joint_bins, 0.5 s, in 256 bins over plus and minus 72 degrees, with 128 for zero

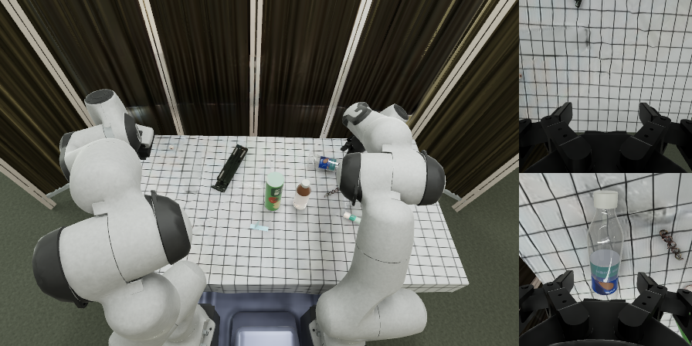R joints 3 34 -19 -103 43 128 17, 642 -338 101, 9 36 -93, -97 25 0, 80. L joints 53 -9 -31 -133 -6 125 70, 454 428 266, 0 1 -100, -100 -1 0, 85. Camera -107 29 1114, 55 -1 -84, 1 -100 2

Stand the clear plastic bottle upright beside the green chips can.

128 137 132 131 133 135 126 240 128 128 128 128 128 128 128 254
